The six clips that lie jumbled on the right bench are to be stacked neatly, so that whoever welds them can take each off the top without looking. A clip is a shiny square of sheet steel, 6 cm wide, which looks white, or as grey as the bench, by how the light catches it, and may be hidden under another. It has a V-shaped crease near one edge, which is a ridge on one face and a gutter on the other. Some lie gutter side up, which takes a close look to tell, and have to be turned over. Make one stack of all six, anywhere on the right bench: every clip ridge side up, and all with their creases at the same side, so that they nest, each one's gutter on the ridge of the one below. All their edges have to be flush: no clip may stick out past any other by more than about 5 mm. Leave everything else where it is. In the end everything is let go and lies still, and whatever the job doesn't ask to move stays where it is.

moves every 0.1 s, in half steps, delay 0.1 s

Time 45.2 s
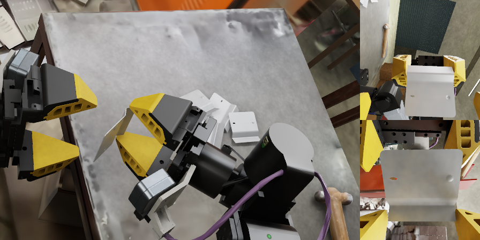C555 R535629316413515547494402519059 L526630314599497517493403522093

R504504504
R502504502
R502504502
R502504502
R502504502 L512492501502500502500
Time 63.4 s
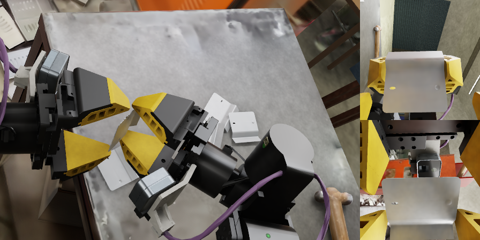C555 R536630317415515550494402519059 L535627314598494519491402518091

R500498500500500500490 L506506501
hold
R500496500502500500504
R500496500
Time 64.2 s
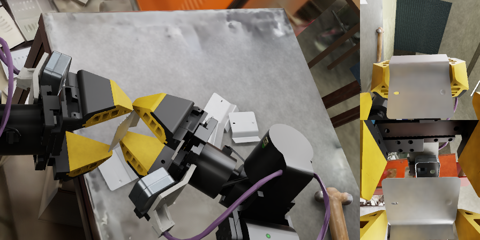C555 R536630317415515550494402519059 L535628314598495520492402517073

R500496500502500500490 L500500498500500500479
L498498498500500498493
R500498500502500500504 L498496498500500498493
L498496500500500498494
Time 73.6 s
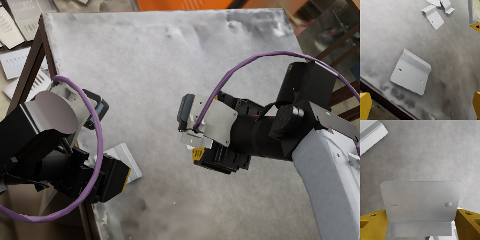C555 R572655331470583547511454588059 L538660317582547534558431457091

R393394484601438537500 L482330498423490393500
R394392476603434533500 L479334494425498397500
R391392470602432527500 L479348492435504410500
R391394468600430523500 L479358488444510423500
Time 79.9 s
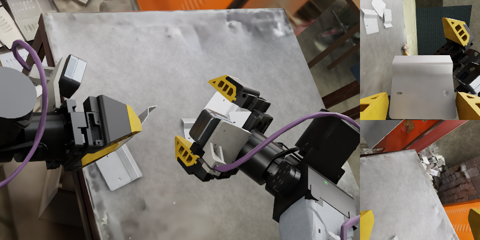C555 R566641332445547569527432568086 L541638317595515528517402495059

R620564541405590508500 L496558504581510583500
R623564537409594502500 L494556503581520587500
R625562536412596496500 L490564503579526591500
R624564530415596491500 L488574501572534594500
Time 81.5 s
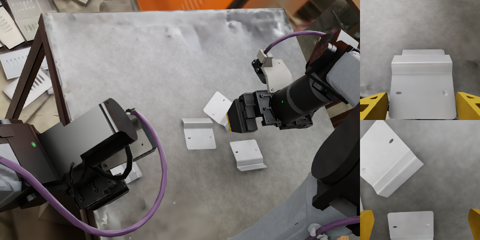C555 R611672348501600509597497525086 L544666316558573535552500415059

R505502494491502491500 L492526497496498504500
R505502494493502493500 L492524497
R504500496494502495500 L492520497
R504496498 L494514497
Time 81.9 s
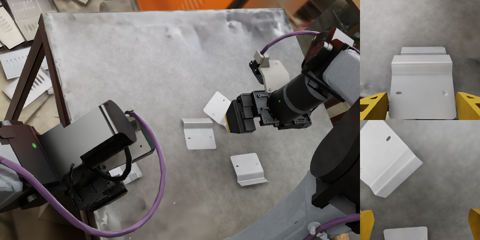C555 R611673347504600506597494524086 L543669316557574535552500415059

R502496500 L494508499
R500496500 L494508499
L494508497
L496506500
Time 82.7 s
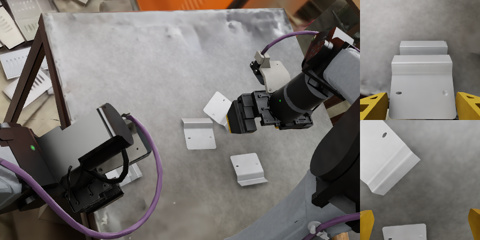C555 R612673347505600505597494524086 L542670315556575534553499415059

L502496502
L502496500
L502496500
L502496500
L502496502
hold
R491498507500488500500 L515498508505502492500
R485498510498476500500 L531496515509502487500
R478500518496454500500 L538504518512502483500
R473504523494438499500 L538512520512502483500
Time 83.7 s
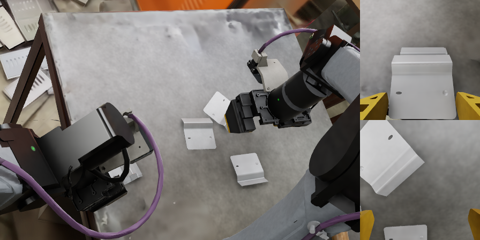C555 R610672348505600505595494529086 L544670316559573536553499415059

R471512523492426499500 L530512517509502487500
R470516521492420499500 L523510513507502491500
R470516517492418499500 L513512507505502494500
R472514517492420499500 L508518503502502498500
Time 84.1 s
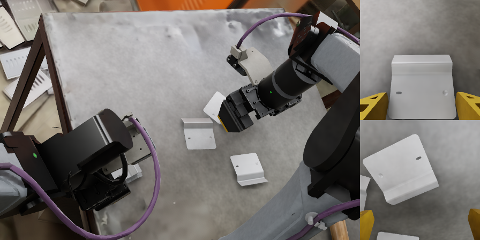C555 R605674353505600504577494563086 L547674319562569538553499415059

R477516512492436499500 L504514502
R483520506490452501500 L502510500
R490524495490470503500 L502504500
R495526491490482503500
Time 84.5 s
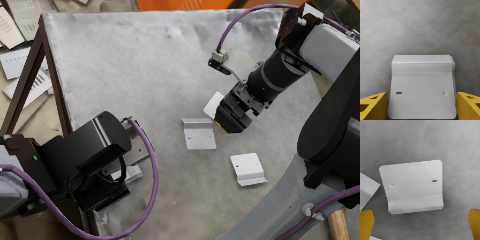C555 R602675355504600503560495580086 L548675319562568538553499415059

R499526488490490503500
R501528488492494503500
R503522488494496501500
R503514492
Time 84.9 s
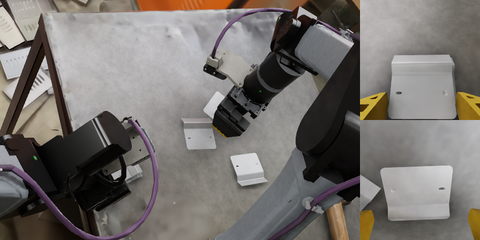C555 R602678354503600500556499583086 L548675319562568538553499415059

R503510492
R503510492
R503510492
R503510492
R503510492
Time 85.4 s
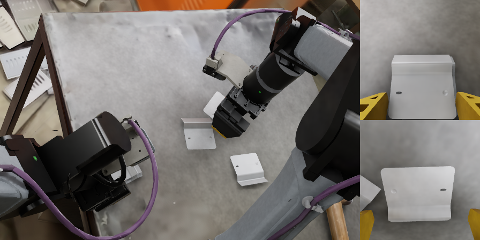C555 R602678354503600500556499583086 L548676319562568538553500415059

R503510494
R501510494
R500508496
R500504498
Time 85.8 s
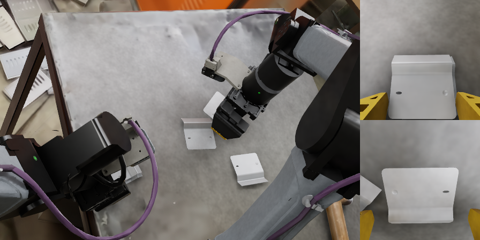C555 R602680354502600498555500584086 L548676319562568538552500415059

hold
hold
hold
R500500500500500500466 L500500500500500500533
R500500500500500500466 L500500500500500500533
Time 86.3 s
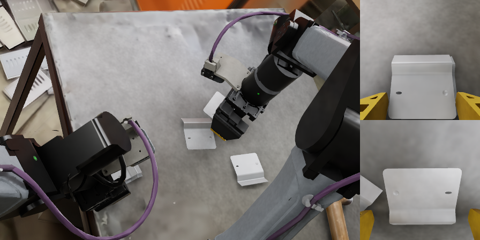C555 R602680354503600498555500584071 L548676319562568538552500415071

R500500500500500500481 L500500500500500500520
R500500500500500500493
R500500500500500500493
R500500500500500500493
L500486500
L500470500
R500484500 L496436498496496496500
R500470500 L494402497493492491500
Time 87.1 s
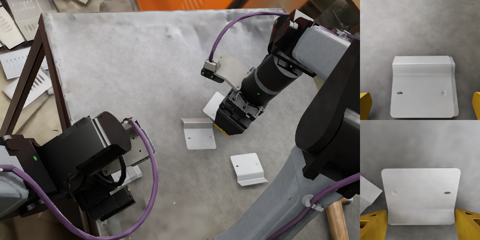C555 R602680354503600498555500584059 L548676319562568538552500415091

R494436497500496500490 L477378491478476465500
R490404495500494500490 L465352486466460438500
R451402473504466498504 L450350476451448414500
R415408451510442497500 L448358482441444399500
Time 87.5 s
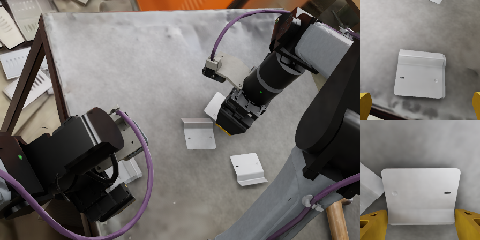C555 R601677353502600496553502585059 L543667316565566538561485422091

R371432424510416497500 L449364486433446390500
R355458412508404497490 L451360485430450384500
R356472416511398495490 L454348483427458379500
R363476425515398496504 L454338479427466375500
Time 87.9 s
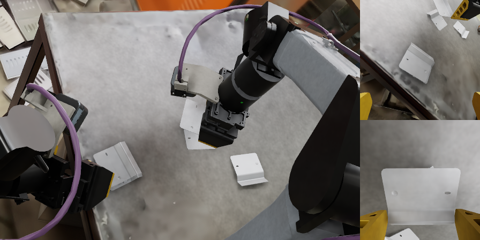C555 R579669337503600499509501600059 L529657312578546542561432460091

R370474438519402496500 L454334479429476378500
R377476444520408498500 L450338476428484382500
R410492460518430500490 L456350477439494395500
R438510475516450500490 L458362477448500408500
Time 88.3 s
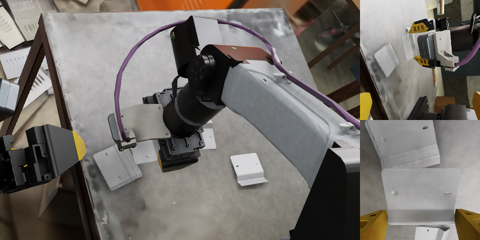C555 R557669325502600505458496591059 L520644311587520545523403499091

R470518495512474499504 L470382479462504425500
R485518508512488501500 L476400479472506443500
R490506517512494501500 L486418482486506460500
R492500515510496501490 L489432487495506471500
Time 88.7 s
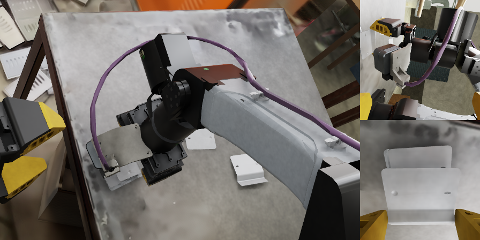C555 R555672323502600507450495586059 L517636309590506544499401516091

R495496511508498501490 L491442489500504480500
R495496508506498501504 L491450491502504484500
R495496506 L491456491503502488500
R498494504504498498490 L489458491503502490500
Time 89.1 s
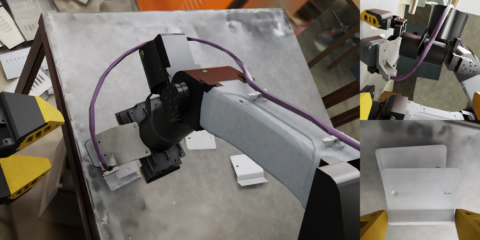C555 R554673324501600509450493586059 L517633309590501543492402519091

R498494504 L491464493505502490500
R498494504504498500504 L494476495503502494500
R498494504 L498494498
R500494504 L500504498
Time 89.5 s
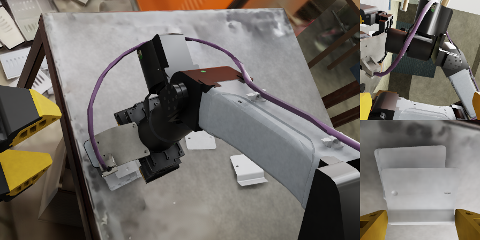C555 R554673324502600510449493586059 L516628308591496542488402517091

R500494502502500500490
R500494502
R500496502502500500504
R500496502 L500504500
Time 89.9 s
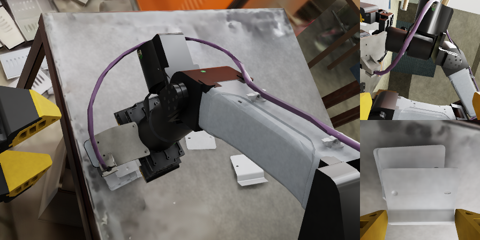C555 R554673325502599510449492585059 L516628308591496542488402517091

L500504500
R500498500500500500490 L500506500
L500506502
R500500500500500500504 L500506500
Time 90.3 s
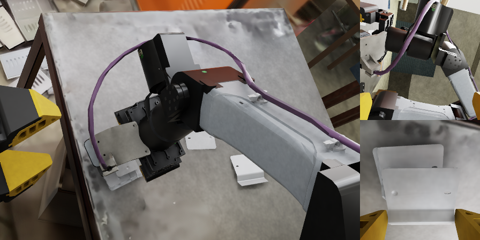C555 R554672325501599511449492585059 L516628308591496542488402517091

L500506500
R500500500500500500490 L500504500
hold
R500500500500500500504
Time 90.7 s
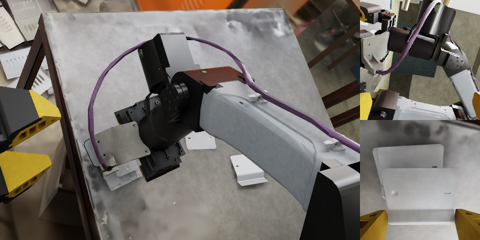C555 R554672325501599511449492585059 L516629308591497542489402518091

hold
hold
R493508491498496500490
R488518485496494498490
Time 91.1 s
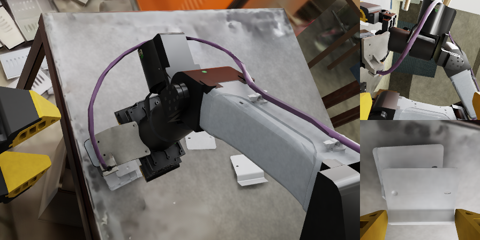C555 R554672325501599511448492585059 L516629308591497542489402518091

R486524480492494495504
R492530481490496495500
R502528486489500495500
R507530487487504493490
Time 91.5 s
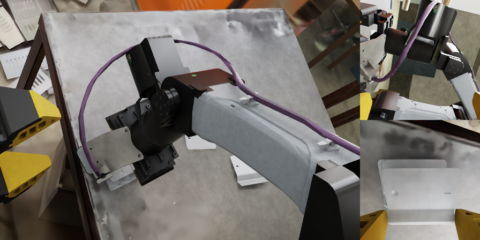C555 R551674323502600510444493583059 L516629308591497542489402518091

R507524487489504495490
R507520491490504495504
R505516492492504497500
R505516492492504497500
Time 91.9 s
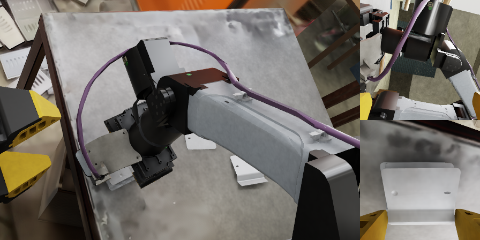C555 R552675322503600507444496583059 L516629308591497542489402518091

R505514492492504497490
R505514492492504497490
R503512494494504497504
R502506496
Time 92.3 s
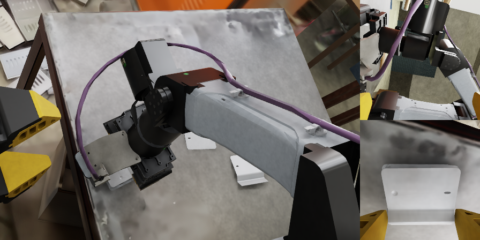C555 R552677321504600505444499583059 L516629308591497542489402518091

hold
R500500500500502500490
R500500500
R500500500500500500525
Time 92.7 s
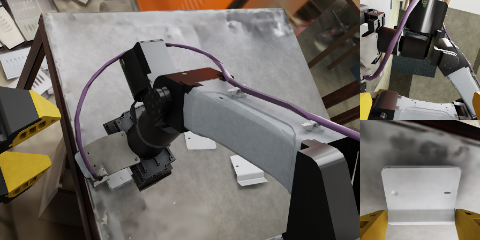C555 R552677321505600504445499584059 L516629308591497542489402518091

R500500500500500500525
R500486498500500500517
R500472500
R510444501500506500500
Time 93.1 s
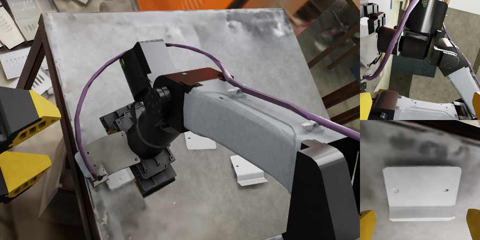C555 R552677321505600504445499584083 L516629308591497542489402518091

R516418504500514500500
R555424508502550498500
R598446509500584496500
R633474502497612492500
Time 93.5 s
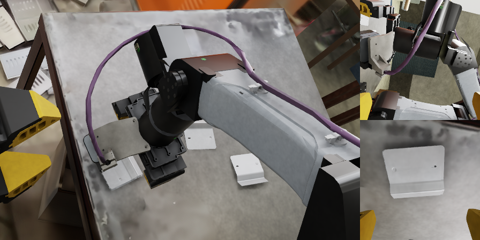C555 R556669324505600505457497590083 L516629308591497542489402518091

R638484503497624492500
R636486509501628490500
R635488515501630490500
R635492519501630490500
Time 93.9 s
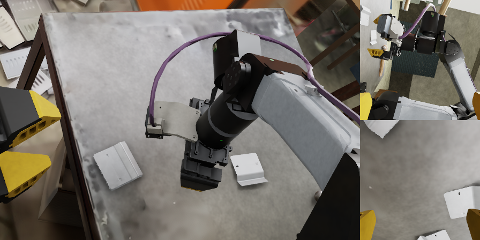C555 R582668326510599498529498596083 L516629308591497542489402518091

R637494519499630490500
R629494516499626488500
R621492515499620488500
R594502508499596490500
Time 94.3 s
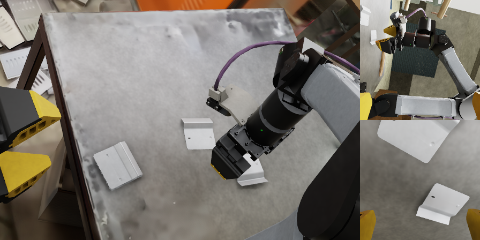C555 R604669329511599491582496557083 L516629308591497542489402518091

R570510502499574492500
R539518494498544496500
R522522498500524496500
R513512505502512496500
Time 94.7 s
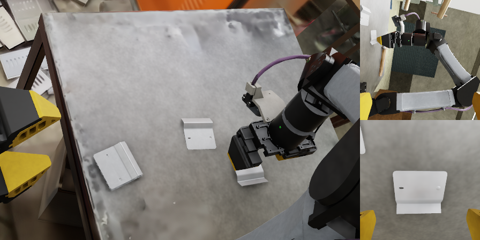C555 R611671329510599486595495531083 L516629308591497542489402518091

R511506505502506496500
R510504503
R508502501
R508502501
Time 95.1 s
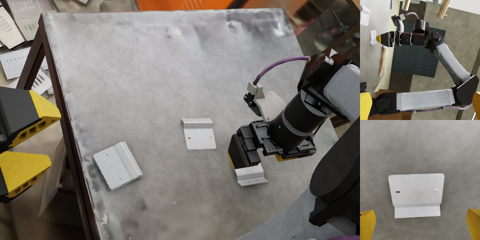C555 R611672329510599487596494528083 L516629308591497542489402518091

R510502501
R508502501
R506502501
hold
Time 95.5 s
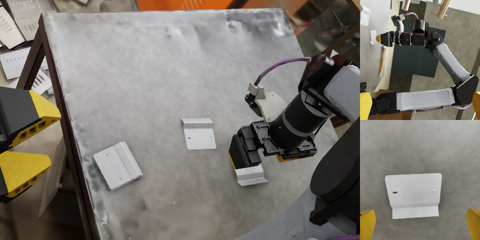C555 R612673329511599487596493528083 L516629308591497542489402518091

hold
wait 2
R501512492496502502500
R500524484494504503500
R498532480489502505500
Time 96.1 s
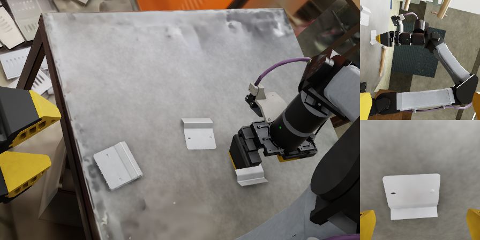C555 R613674329510598486596494527083 L516629308591497542489402518091

R494534477487502507500
R492530481489500507500
R492524485491500505500
R491516489494500503500
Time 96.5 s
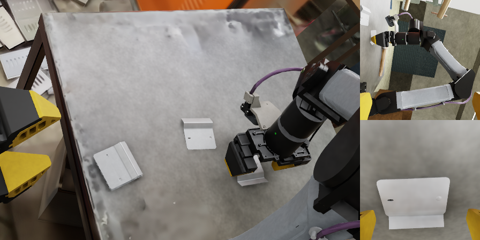C555 R613678327508598481596498526083 L516629308591497542489402518091

R491512493494498503500
R491508493494498503500
R491504493496498504500
R492502495
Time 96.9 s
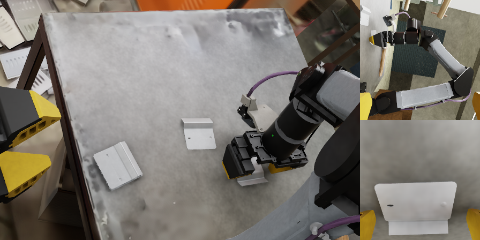C555 R612680326507598479596499526083 L516629308591497542489402518091

R492502495
R492502495
R492502495
R492502495
R494502495
R495500493
R495500493
R494500495
R495502493
R494502495
R494500495
R496500496
R496500498
hold
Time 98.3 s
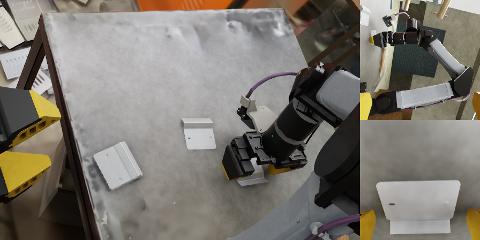C555 R612680325506597478597500526083 L516629308591497542489402518091

hold
hold
R498500500500500500469
R500500500500500500469
R500500502500500500483
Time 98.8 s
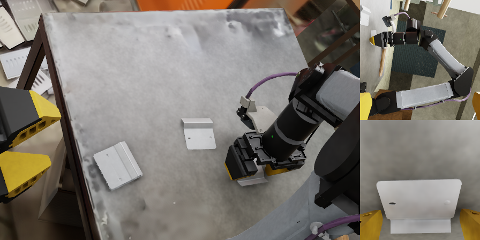C555 R612680325506597477596500526065 L516629308591497542489402518091

R500500502500500500493
R500500502500500500493
R500500502500500500493
R500486502 L511502507502502500500
R500472502 L523502515502506500500
R498438502502498500490 L549506529504514502500
R499406510506498499490 L575510546504522504500
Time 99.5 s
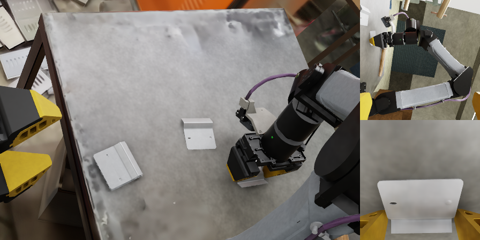C555 R611679323505596474596503526059 L517627309591495540488402516091

R481394524530484503504 L583524551501524508500
R460392532549474509500 L575536546499524512500
R432408531567458517490 L557544532497520514500
R414428529572448524490 L544544523495518513500
